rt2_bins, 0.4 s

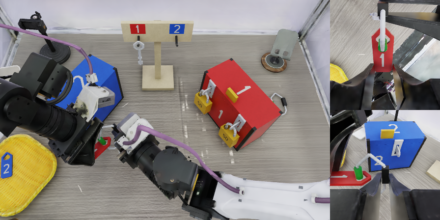R 234 93 200, 71 70 -6, 70 -70 11, 10. L 183 160 192, 4 -46 -89, -69 -66 31, 29. Camera 5 0 720, 48 -2 -88, -1 -100 2

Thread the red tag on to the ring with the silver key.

0 128 128 128 128 128 128 255 126 126 120 118 117 132 255
